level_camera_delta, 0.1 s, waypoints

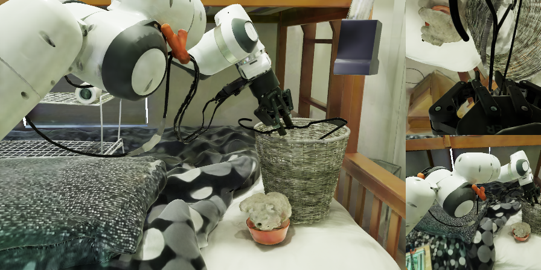R 223 237 952, 47 88 -6, 69 -32 65, 34. Camera 549, 0 26 97, 100 0 0

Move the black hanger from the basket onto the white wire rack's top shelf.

R503500506502497499466
